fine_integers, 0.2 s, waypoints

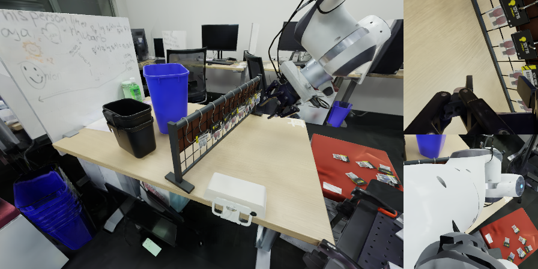R 537 -39 195, 58 21 -79, 81 -15 56, 58. Camera 229 513 460, 67 -51 -54, -61 -79 -1
53665,-3885,19460,20218,18634,8711,5832

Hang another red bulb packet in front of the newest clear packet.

54556,-10065,17037,18554,20367,6368,5796
